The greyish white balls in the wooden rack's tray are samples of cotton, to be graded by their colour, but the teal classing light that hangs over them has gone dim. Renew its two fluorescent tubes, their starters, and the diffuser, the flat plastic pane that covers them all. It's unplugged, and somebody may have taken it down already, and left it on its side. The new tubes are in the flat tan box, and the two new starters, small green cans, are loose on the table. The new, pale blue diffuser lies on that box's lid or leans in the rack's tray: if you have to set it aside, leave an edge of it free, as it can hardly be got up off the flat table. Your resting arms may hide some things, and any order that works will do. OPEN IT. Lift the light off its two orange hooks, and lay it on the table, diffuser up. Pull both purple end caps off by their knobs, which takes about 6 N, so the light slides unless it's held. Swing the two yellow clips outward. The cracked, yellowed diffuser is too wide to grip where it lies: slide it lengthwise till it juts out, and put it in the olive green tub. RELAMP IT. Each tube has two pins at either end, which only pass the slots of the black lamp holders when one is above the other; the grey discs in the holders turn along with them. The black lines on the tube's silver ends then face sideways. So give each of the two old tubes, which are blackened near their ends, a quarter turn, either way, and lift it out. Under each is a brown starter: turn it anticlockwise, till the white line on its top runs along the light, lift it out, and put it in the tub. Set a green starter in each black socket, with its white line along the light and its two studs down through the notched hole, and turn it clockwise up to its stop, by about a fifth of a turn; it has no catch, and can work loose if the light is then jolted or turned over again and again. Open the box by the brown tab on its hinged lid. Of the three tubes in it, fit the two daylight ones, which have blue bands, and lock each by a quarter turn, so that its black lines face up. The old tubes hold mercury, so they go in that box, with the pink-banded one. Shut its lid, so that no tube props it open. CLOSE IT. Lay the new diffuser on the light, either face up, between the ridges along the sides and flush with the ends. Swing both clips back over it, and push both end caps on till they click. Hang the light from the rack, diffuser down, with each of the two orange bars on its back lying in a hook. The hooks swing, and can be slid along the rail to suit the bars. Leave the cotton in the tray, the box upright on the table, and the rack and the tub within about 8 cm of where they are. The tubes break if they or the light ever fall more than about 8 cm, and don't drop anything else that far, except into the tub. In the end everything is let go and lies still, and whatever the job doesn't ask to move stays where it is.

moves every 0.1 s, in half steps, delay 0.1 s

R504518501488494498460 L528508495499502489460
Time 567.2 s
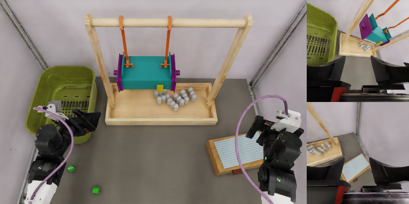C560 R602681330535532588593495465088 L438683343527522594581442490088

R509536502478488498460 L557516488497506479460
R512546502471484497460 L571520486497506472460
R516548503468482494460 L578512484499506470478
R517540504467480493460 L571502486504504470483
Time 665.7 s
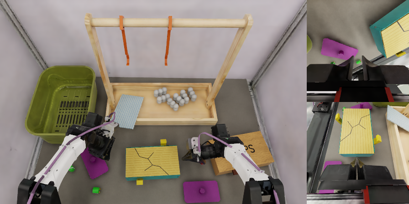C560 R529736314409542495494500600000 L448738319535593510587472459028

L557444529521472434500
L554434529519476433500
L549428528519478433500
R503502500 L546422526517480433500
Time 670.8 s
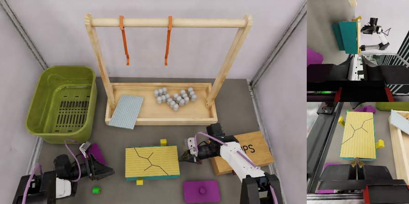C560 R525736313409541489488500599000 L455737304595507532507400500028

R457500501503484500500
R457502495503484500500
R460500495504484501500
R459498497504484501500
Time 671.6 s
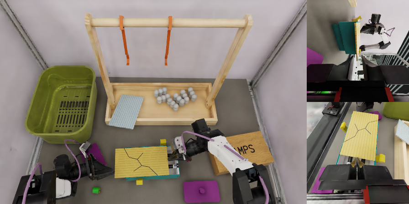C560 R514736313412541477474499597000 L455737304595507532507400500028

R494498501
R509472502513502503500
R522448502522508505500
R522450502520508504500
R517458498516506506500
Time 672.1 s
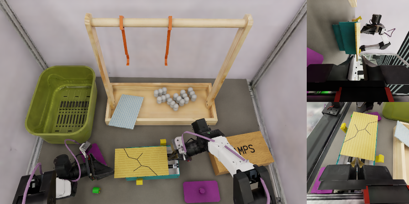C560 R515734314411541479475495597000 L455737304594507532507400501028

R509486492506502502500
R505506488
R505508488
R503508490
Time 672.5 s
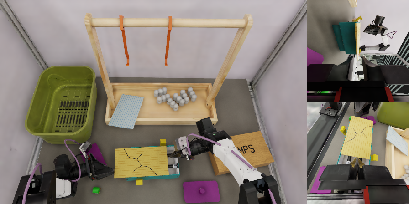C560 R516729314410541483477489597000 L455737304594507532508400501028

R505506491
R502502494
hold
R500496500
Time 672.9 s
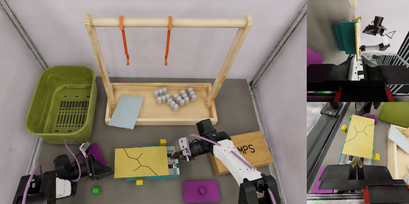C560 R517731313410541483477491597000 L455737304594507532508400501028

R500494500
R499494502
R499494502
R499494502
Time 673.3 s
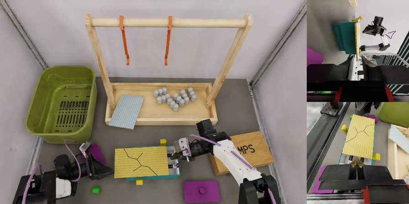C560 R517731313410541483477491597000 L455737304594507532508400501028

R499496502
hold
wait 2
L510498513504498501500
L519494524509496502500
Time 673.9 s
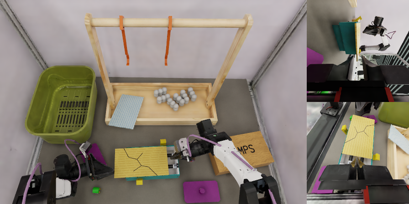C560 R517730313410541483477490597000 L455737304594507532508400501028

L528498526507496501500
L533502522
L531506516501498498500
L531506510500500500500
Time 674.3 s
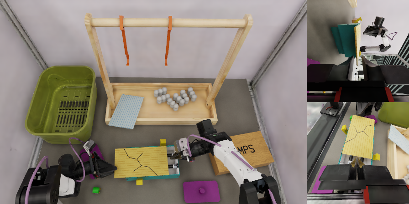C560 R517730313410541483477490597000 L460737306595508532508400501028

L519502508
L511500506
L502500507
L501502506
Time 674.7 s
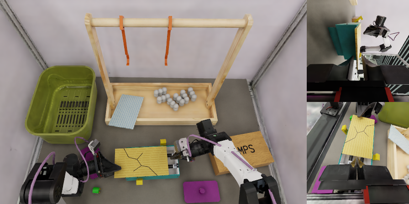C560 R517730313410541483477490597000 L463738307595508530508400501028

L499502504
hold
L499498502500498500472
L500494500496500499472
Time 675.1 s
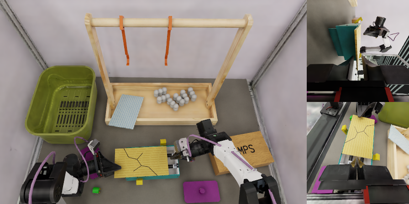C560 R517730313410541483477490597000 L463738307595508531508400501023

L501490498496500499483
L501488496493500499500
L499486494492500501500
L499486494490500500500
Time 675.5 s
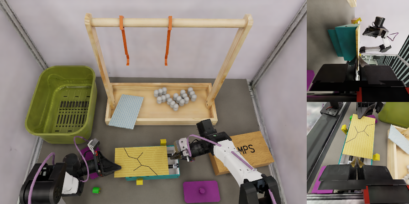C560 R517730313410541483477490597000 L463736307595507531508400500004

L499474494490500500497
L500460497493500499497
L500444497500500500497
L500434500503502500497
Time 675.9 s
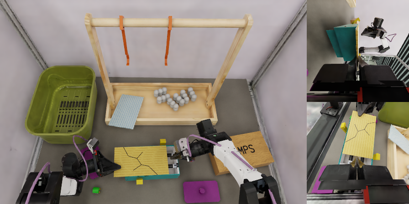C560 R517730313410541483477490597000 L463733307594508532508400502004

L500450500
L501464498506506499497
L501478496506506499497
L502484494507506498497
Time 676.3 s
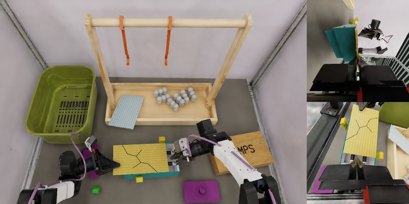C560 R517730313410541483477490597000 L463728308594510534509400505004

L501478496510506498497
L501476496513508497497
L501476496513508497497
L502476494513508497497
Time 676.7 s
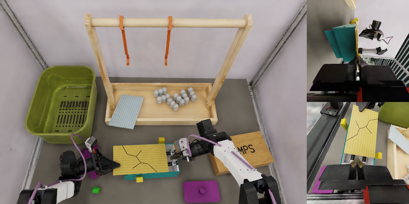C560 R517730313410541483477490597000 L463728308593510534509401506004

L502478494513508497497
L501486493507506498497
L502492494
L500500497
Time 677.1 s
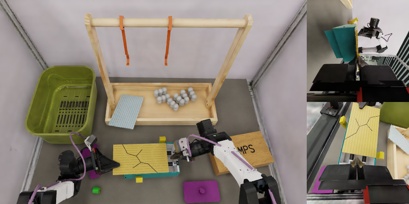C560 R517730313410541483477490597000 L463726308594508532508400500004

hold
L500504503
L500504503
L499504504
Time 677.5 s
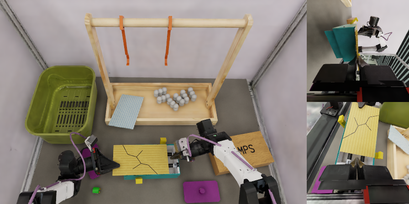C560 R516730313410541483477490597000 L463725307595507531508400500004

L499504504
L499504504
L500504503
L500504503
L500504503
L499510504504498501497
L499516507507498501497
L499526504507498501497
L500532503
L498526499
L499524494502498501497
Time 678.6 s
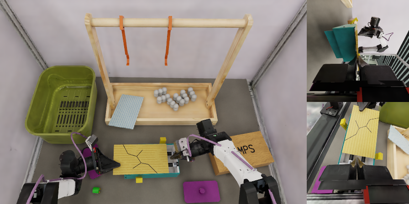C560 R516730313410541483477490597000 L463729309595507531508400498004

L499524492
L500522490
L499526489496498499497
L499528489
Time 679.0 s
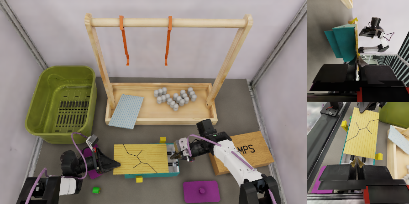C560 R516730313410541483477490597000 L463730309595506531508400497004

L499528489494498501497
L500528487494500501497
L500522487
L500522487
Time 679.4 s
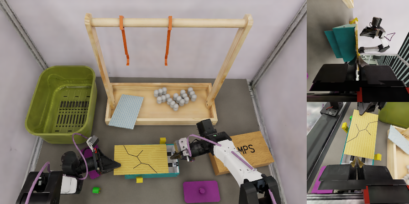C560 R516730313410541483477490597000 L463732309595506531507400498004

L500520487493498502497
L499518486493498502497
L499518486492498501497
L499518486492498501497
L500518487492498501497
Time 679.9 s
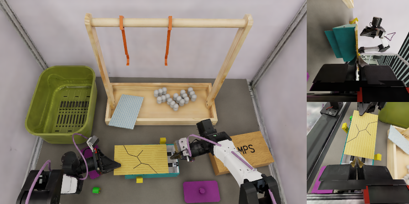C560 R516730313410541483477490597000 L463732309595506531507400497004

L500514490494500501497
L499512494
L500508497
L500504497
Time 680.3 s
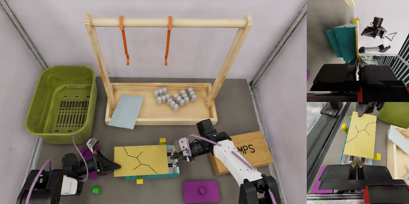C560 R516730313410541483477490597000 L463734308595507532508400498004

L500504497
L500504497
L500504497
L500504497
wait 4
R510490503491512492500
R520482507483524483500
R519482511478538476500
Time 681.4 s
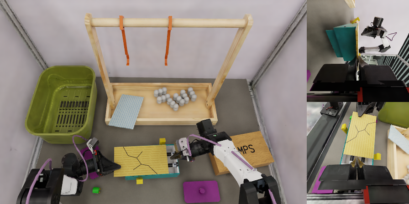C560 R517730313410541483478492597000 L463734308595507532508400499004

R517482517479546469500
R513490516478550466500
R511506512475554464500
R509520505471554463500
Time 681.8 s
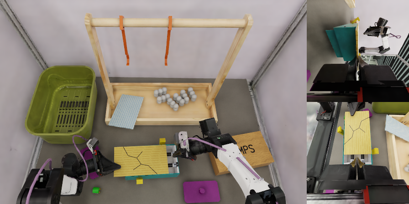C560 R518725315412548494496504600000 L463734308595507532508400499004

R512526502469556462500
R513524503471558463500
R516524506473558464500
R518520507477558465500
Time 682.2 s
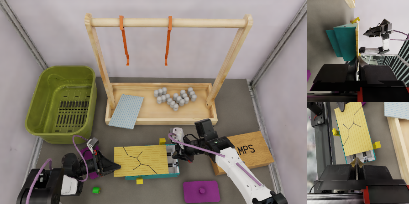C560 R518727314420560503518519597000 L463734308595507532508400499004

R516516508480556465500
R514510512481556463500
R514502514483554465500
R514498517484556466500
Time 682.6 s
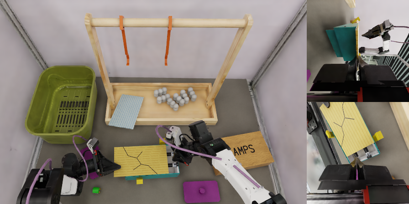C560 R518729312433574510543528586000 L463734308595507532508400500004

R516502516481556466500
R518512510478556464500
R518514510477554462500
R518510510479554462500
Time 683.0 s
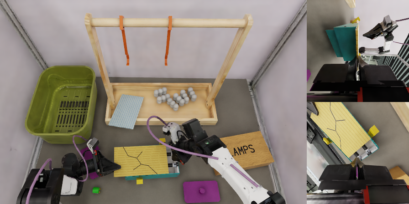C560 R518728313444582513561530574000 L463734307595507532508400500004

R518508510481554463500
R519508505481554463500
R519508505481554463500
R519508505479554462500
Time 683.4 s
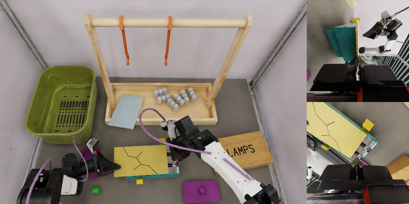C560 R518729313458590513578528556000 L463734307595507532508400500004

R519506505481552461500
R519504503481552461500
R520504501482550462500
R516504506485546464500
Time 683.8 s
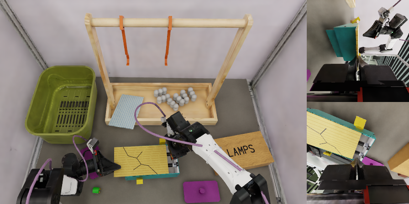C560 R517729313474596507592522532000 L463734307595507532508400500004

R513504513488542467500
R511504512495532472500
R514510509499524476500
R517514504499518479500
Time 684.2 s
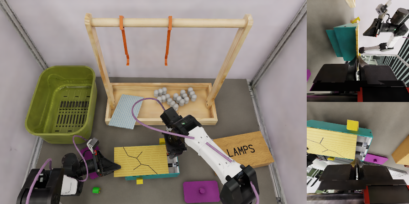C560 R516729315483598502597517518000 L463734307595507532508400500004

R516518506503514481500
R512522510503512481500
R512522510504512483500
R512518510506510484500
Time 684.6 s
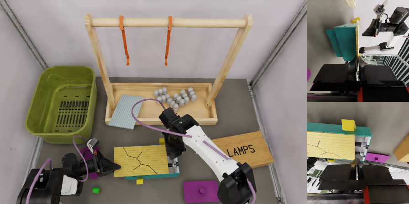C560 R516731314486599499598514512000 L463734307595507532508400500004

R512512510507508485500
R512506510509506486500
R512506510509504486500
R512506510509504486500
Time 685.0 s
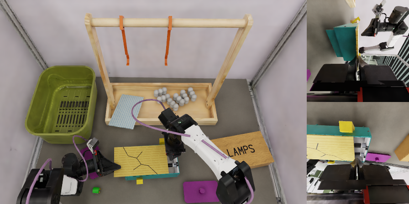C560 R516732314487599498599513509000 L463734307595507532508400500004

R512506510509502486500
R512504510507502488500
R511504509508502491500
R509502508505502494500
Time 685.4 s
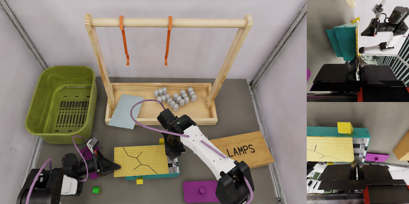C560 R517733315491600501599509509000 L463734307595507532508400500004

R506500505
hold
hold
hold
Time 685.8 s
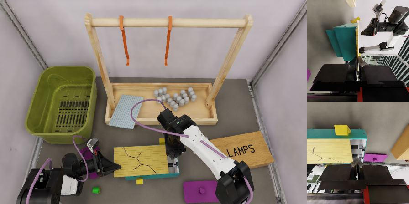C560 R518733316494600503599506508000 L463734307595507532508400500004

hold
R495508503500500503514
R492518506503500503512
R492528506503500503511
R495538503
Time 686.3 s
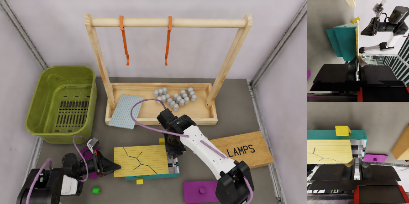C560 R518734317493600504599506508012 L463734307595507532508400500004

R501542496
R504540493497500497500
R505534491495500496500
R502526494
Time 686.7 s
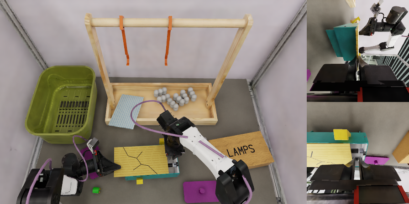C560 R517737317493600504599507508012 L463734307595507532508400500004

R504522493
R504522493
R505518491
R505518491
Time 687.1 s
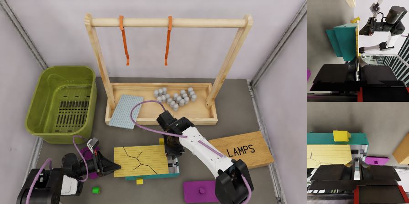C560 R517738317493600504599507508012 L463734307595507532508400500004

R505518491
R504516493497500497513
R501510496498500499513
R498504499500500500510
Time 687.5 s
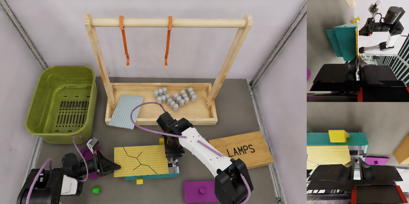C560 R518740316494600503600505508019 L463734307595507531508400500004

hold
hold
hold
R504500501500500500506
R509500502500500500506
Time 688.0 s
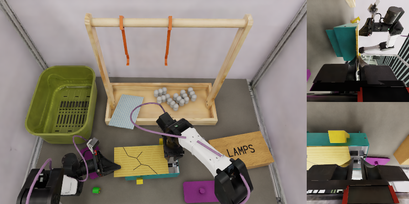C560 R518741316494600503600505508025 L463734307595507531508400500004

R510500503499500502509
R510498503499500502508
R512498502499500502512
R512500502499500502512
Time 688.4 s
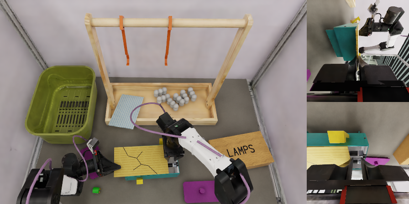C560 R518741316495600503600505508027 L463734307595507531508400500004

R514500502499500502516
R516500500499500502516
R516500500499500502516
R514500502499500502516
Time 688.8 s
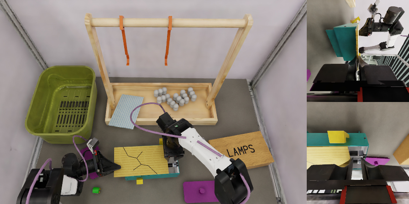C560 R518741316495600503600505508027 L463734307595507531508400499004

R514500502499500502516
R514500502499500502516
R514500502500500500516
R514500502500500497516
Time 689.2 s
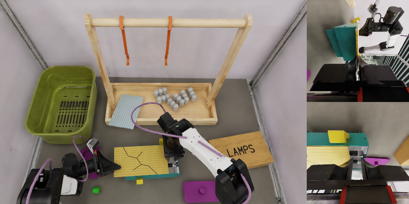C560 R518741316493600503599507509027 L463734307595507531508400499004

R514500502498500496516
R514500502499500494515
R514500502499500494515
R513500503501500493515
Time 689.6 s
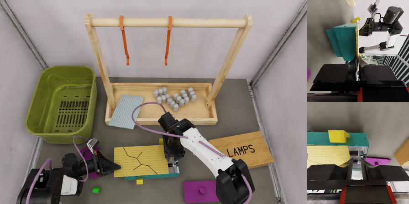C560 R518741316491600502599509509027 L463734307595507531508400499004

R513500503501500493515
R513500503501500496515
R513500503501500496515
R512500502501500496515
R512500502501500496515
R512500502502500494515
R512500502502500494515
R512500502501500496515
R506500502500500500526
R499498502501500506526
R495498503500498510526
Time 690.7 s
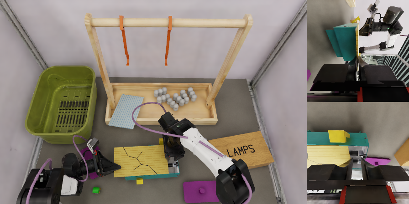C560 R518740316491600502599509509027 L463734307595507531508400500004

R495498503500498513526
R495496503500498516526
R496496502502500517526
R495496503502500520526
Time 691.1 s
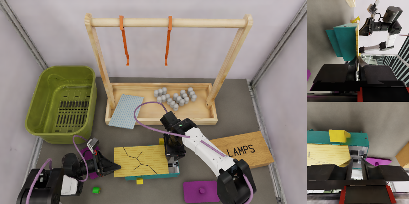C560 R518740316486599501599514509028 L463734307595507531508400500004

R495496503502500520526
R495496503502498520526
R495496503500500518525
R496496502500500518525
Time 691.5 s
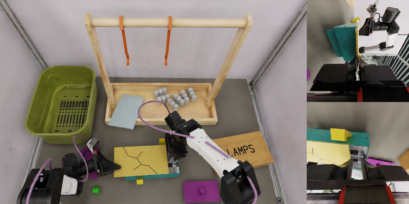C560 R517740316476597500597523509028 L463734307595507531508400499004

R500496503500500516525
R504498501501502514525
R504498501501502508525
R504500501501502506525
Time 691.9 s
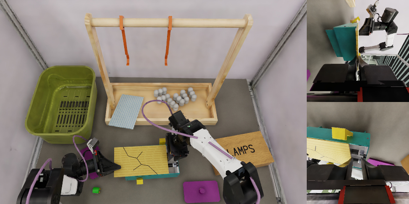C560 R517739316470595500595530509028 L463734307595507531508400499004

R504500501502502501525
R504500501500502500525
R504500501500502500525
R504500501500502500525
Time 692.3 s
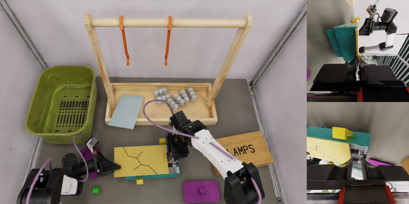C560 R517739316469595500595531509029 L463734307595507531508400499004

R504500501500502500525
R504500501500502500525
R504500501500502500525
R506500502500502500525
R504500501500502500525
R504500501500502500525
R506500502500502500525
R504500501500502500525
R504500501500502500525
R504500501500502500525
R504500501500502500525
R504500501500502500525
R506500502501502498525
R510504500501502493470 L500498500497500500497
R514508499502502486470
R514510499503502481474 L500494500
R494506495503496487500 L500490500
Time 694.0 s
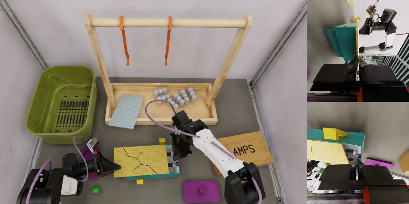C560 R521740316473596500596527507000 L463735307595508531508400501004

R493508496504496485500 L500486500
R493508496503496487500 L500484503
R491506498502498488500 L500486503
R491506498500498490500 L500488503
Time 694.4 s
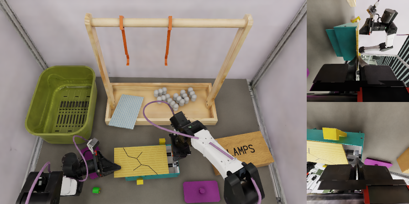C560 R521741316477597502597523509000 L463734307595508531508400501004

R491504498499500492500 L499488504
R491504498501500493500 L499488504
R494504501499500494500 L493488502
R500504503 L487490500
